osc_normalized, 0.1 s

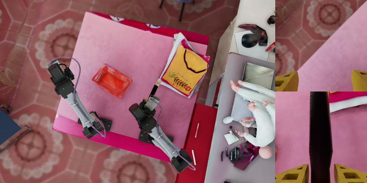R 185 -90 133, 72 1 -69, -19 -96 -21, 23. L 179 390 286, 36 40 -85, 75 -66 0, 54. Camera -100 -104 1957, 18 5 -98, 27 -96 0

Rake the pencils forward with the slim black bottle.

[-0.021, 0.058, -0.057, -0.015, 0.001, 0.052, 1.00, 0.000, 0.000, 0.000, 0.000, 0.000, 0.000, -0.18]
